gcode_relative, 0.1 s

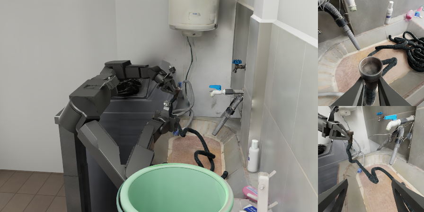R 471 66 225, 32 94 -8, 93 -33 -15, 72. L 464 351 259, 73 -35 -58, -44 -90 0, 21. Base. Camera 600 -1440 834, -12 93 -34, 99 12 0

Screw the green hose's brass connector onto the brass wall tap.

T1 G91 G1 X-1.7 Y7.4 Z0.7 A1.3 B-0.2 C2.2 S65.3
T2 G91 G1 X0.0 Y0.0 Z0.0 A0.0 B0.0 C0.0 S0.0
